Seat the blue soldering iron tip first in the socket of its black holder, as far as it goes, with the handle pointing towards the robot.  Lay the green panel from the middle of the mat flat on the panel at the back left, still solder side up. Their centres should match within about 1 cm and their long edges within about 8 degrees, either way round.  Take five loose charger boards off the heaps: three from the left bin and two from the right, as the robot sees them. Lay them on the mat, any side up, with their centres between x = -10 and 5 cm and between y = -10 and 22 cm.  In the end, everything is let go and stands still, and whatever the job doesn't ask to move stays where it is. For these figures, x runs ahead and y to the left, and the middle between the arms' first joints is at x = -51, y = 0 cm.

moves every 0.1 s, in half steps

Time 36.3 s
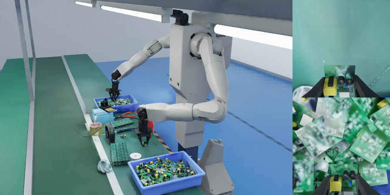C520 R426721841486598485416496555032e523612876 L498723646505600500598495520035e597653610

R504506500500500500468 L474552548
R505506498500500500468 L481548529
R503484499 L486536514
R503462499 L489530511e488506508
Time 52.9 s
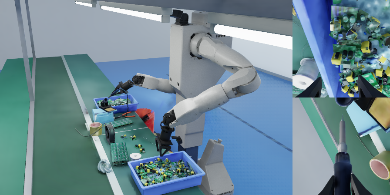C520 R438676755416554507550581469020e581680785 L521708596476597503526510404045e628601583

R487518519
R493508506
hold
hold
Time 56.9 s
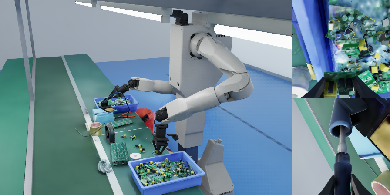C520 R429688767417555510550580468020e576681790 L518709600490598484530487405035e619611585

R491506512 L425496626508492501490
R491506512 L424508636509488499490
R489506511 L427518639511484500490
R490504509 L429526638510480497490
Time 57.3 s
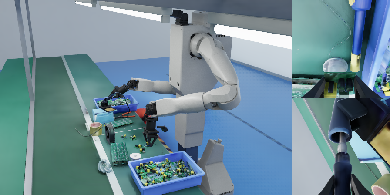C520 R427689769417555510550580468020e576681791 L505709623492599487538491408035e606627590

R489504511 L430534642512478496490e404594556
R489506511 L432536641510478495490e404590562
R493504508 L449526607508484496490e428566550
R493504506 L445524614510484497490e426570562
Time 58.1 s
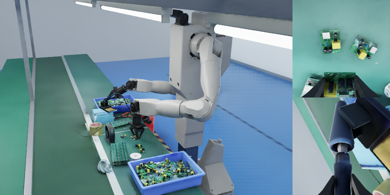C520 R425691772417555510550581468020e574681793 L485720663500600496560497420035e579652612

R489506511 L446554623508484495490e425550587
R489506511 L455564597505490498490e440540576
R489506511 L472560562
R491506512 L487550534
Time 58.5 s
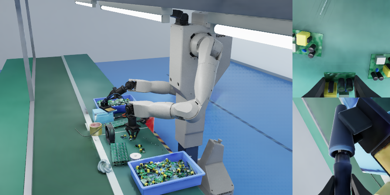C520 R423693773417555510550581468020e573681793 L478730680502600500564499424035e569659625

R491506512 L494538511
R491506512 L495534507
R493504508 L500528506
R496500505 L504526508
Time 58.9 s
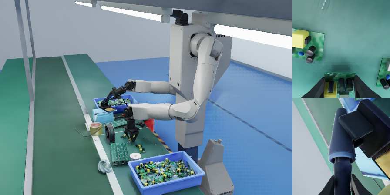C520 R422694775417555510550581468020e572681793 L477735680502600499565498424035e568660627

R497500503 L505518504500500500514
R499500504 L503510503500500500511
L504508501500500500510
R499498504 L504506501
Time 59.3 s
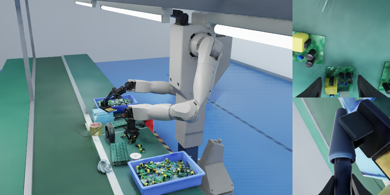C520 R422694775417555510550581468020e572681793 L477736681502600500566499424045e568660628

L504506501
L504506501
L504506501
L502504501
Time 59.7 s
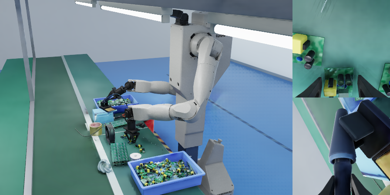C520 R422694775417555510550581468020e572681793 L477737681502600500566498424045e568660628

hold
hold
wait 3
R500500500500498500532 L500470500
R500502500500498500532 L500440500
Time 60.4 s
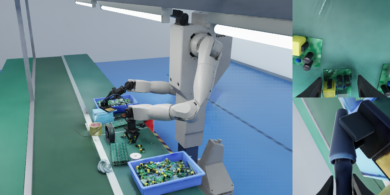C520 R422694775417555509550581468033e572681793 L478735681503600499565497424045e568660627

R500502500500498500528 L507404492
R501502498500500500508 L507382477
R522494515 L518396458
R546486532 L528418448e520450429
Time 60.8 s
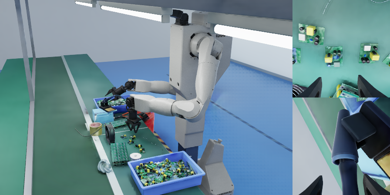C520 R422693776417555509550581468050e572681794 L480717679502600500565499424045e570656621

R564474541 L535444453e518450434
R571474537 L532458454
R560466522 L516464463
R549464516 L514470473
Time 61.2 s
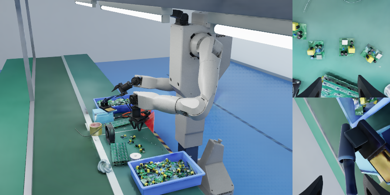C520 R435686783417555509550581469050e585678800 L487709671502600499565498424045e575648610

R538472512 L513476483e499466468
R530474511 L509480486e494462466
R522484508 L500484483
R517488506 L492486488
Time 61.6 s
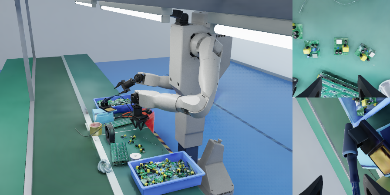C520 R440681785417554509549581468050e589677802 L489706669503600499565497424045e575644606

R511496504e506494519 L497494497
R505498504e500496517 L498496499e492490493
L498496499e492490493
L496494499
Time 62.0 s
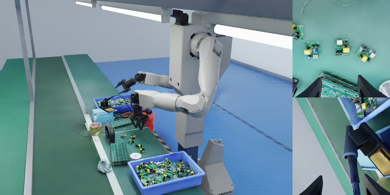C520 R441680786417555510549581469050e589677805 L489706669503600499565498424045e574643605

R503502497 L496494494
R503502497
hold
hold
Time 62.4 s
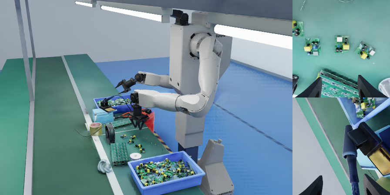C520 R441681786417555509550581469050e589677805 L488705668502600499566498424045e574643605

hold
hold
hold
hold
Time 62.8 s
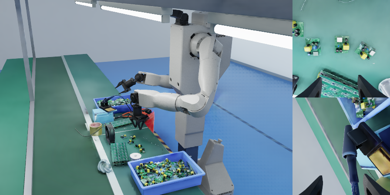C520 R441681786417555509550581469050e589677805 L488705668502600499565498424045e574642605

hold
hold
hold
hold
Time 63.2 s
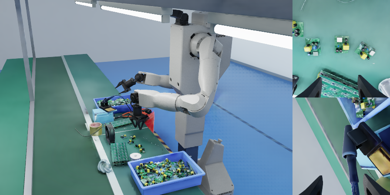C520 R441681786417555509550581469050e589677805 L488705668502600499565498424045e574642605

hold
hold
hold
hold
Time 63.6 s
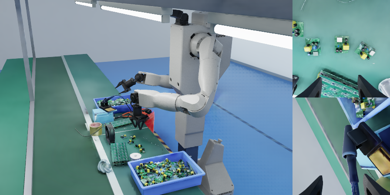C520 R441681786417555509550581469050e589677805 L488705668502600499566498424045e574642605

done
